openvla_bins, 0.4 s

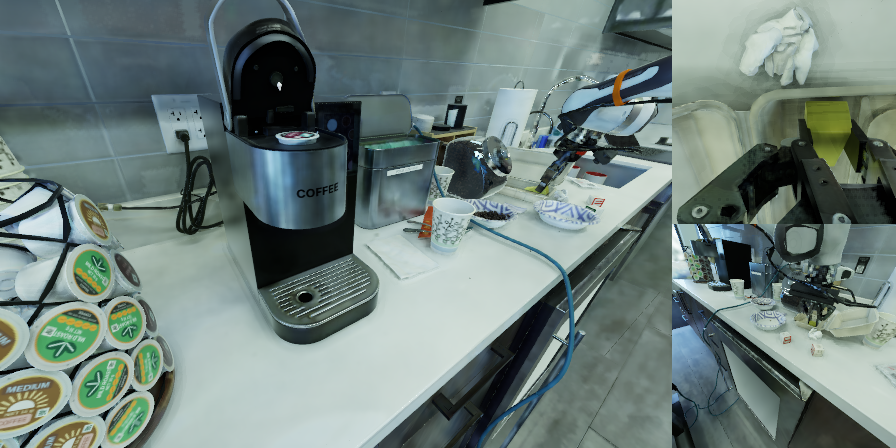R 709 -126 924, -16 76 63, -77 30 -56, 29. Camera 361, 2 -88 -48

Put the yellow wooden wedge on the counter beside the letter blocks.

159 117 90 128 128 128 0
